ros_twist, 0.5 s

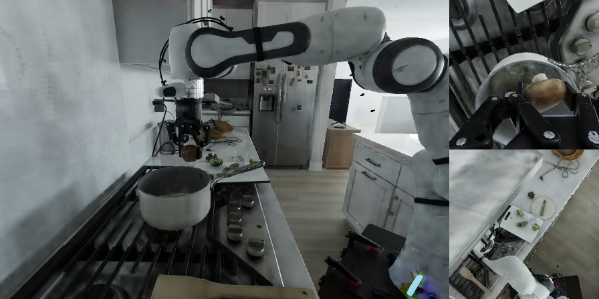R 568 382 209, 0 -1 -100, -88 -47 1, 53. Camera 50 744 421, 68 -67 -30, -69 -72 2

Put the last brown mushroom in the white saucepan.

twist: {linear: {x: -0.008, y: 0.025, z: -0.167}, angular: {x: 0.00, y: 0.00, z: 0.01}}
gripper: {position: 0.053}
